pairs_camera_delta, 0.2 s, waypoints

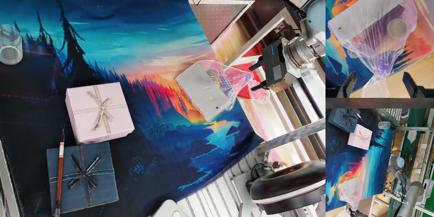R 311 -102 933, -58 34 74, 5 -89 44, 74. Camera 761, 39 -39 -83

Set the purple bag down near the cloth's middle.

position x=-8 y=+4 z=+8 rotation rx=-0.1 ry=+0.3 rz=-0.2 grip=+1
